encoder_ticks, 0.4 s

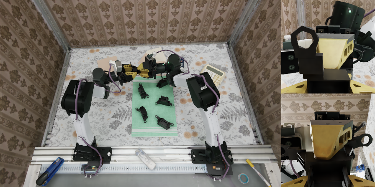R joints 25 133 83 64 -74 105, 406 60 182, -17 98 6, -4 6 -100, 31. L joints -8 115 49 80 65 -15, 400 91 189, 27 -96 11, -96 -26 3, 30. Camera -146 -2 943, 47 6 -88, 3 -100 -5
2328,3562,2993,2776,1205,3244,31,1954,3351,2607,2960,2788,1878,30

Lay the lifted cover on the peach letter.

2327,3558,2995,2753,1198,3229,71,1954,3353,2607,2963,2788,1877,0
